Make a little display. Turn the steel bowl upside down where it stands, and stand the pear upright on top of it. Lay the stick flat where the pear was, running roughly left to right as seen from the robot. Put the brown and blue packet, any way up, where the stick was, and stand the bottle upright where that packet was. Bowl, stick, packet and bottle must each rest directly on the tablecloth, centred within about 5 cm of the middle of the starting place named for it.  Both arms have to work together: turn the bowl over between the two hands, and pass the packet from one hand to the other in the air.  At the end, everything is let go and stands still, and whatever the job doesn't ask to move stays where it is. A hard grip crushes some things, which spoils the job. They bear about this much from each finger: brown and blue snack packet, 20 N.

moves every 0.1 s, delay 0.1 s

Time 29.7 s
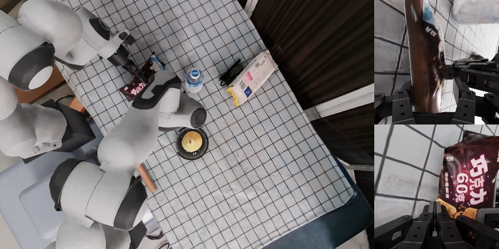C585 R469834316452577542442436550001e452697230 L461827323563556446542417463044e403683310

R503498496 L500499500499500499485
R506496493 L500498501499500499494
R511490490 L498491502498500498500
R513486488 L497484503497501497500
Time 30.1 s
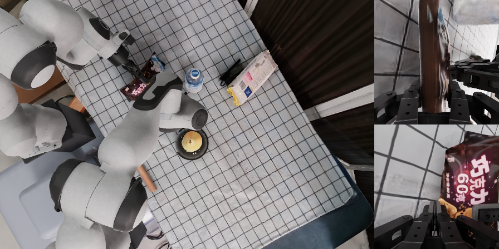C585 R470833315452577542442436550001e453696229 L461826323564555446541416464027e403683310

R515475485501500502499 L494475505496501495500
R517467483502500503499 L492472505495500495500
R516467484502500503499 L493477503496500496500
R512474487 L494483502497501498500
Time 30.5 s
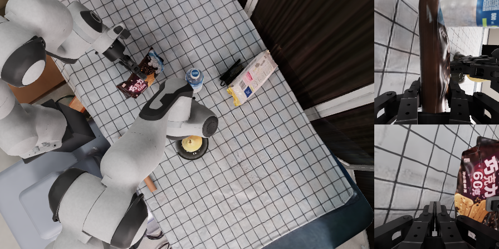C585 R477822309450574544444433548001e454690222 L460817325567547443535412469028e398681310

R502490494 L498491500
R499498498 L499496500
hold
hold
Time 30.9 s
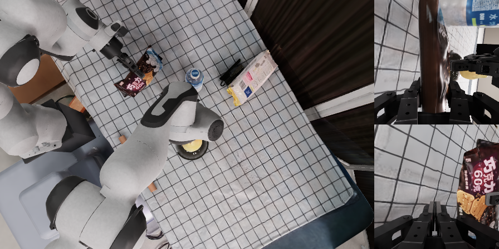C585 R478817307449574544444432548001e454687218 L459814325568545442534411470028e396680309

hold
hold
hold
hold
